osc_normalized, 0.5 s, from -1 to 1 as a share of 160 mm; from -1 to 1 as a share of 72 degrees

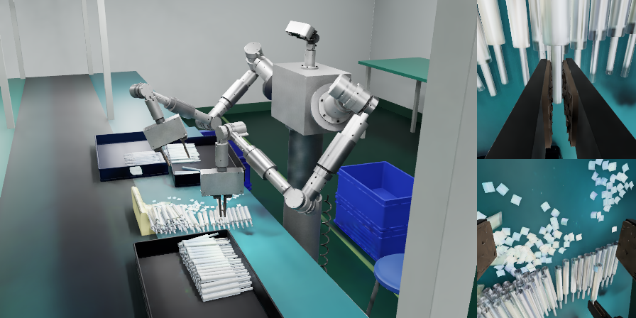R 442 -144 182, -35 8 -93, -91 21 36, 77. L 354 144 63, 0 0 -100, -98 20 0, 6. Camera 853 1677 856, -32 -88 -34, -94 34 0

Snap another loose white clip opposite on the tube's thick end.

[-0.005, -0.004, -0.011, -0.004, 0.001, -0.003, -0.99, -0.154, 0.006, -0.121, -0.004, 0.001, -0.003, 0.93]
